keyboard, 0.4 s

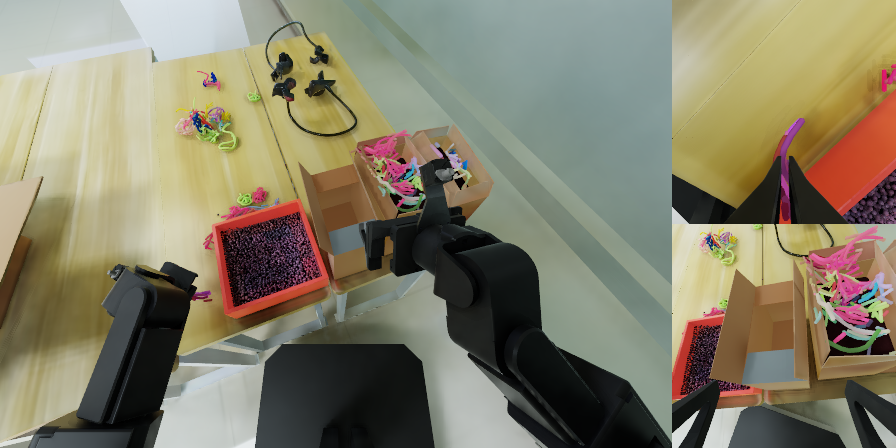R 88 349 196, -34 63 70, 94 18 29, 100. L -321 559 142, -7 97 23, 39 -19 90, 5. Base. Camera 623, 0 87 49, 100 0 0

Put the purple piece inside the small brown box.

L> r48 s2 i1 e19 j10 x5
